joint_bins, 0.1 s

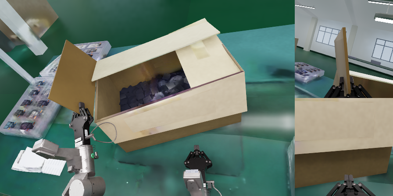R joints 0 32 -56 -94 14 -20 -47, 431 -96 96, 99 16 0, 16 -99 0, 0. L joints 16 16 22 -124 -6 -13 45, 434 259 343, 88 33 34, 23 -93 29, 10. Camera 147 -209 759, 56 40 -73, 24 -92 -32

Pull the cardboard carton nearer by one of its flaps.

128 128 128 128 128 128 128 0 129 129 127 129 127 126 127 0
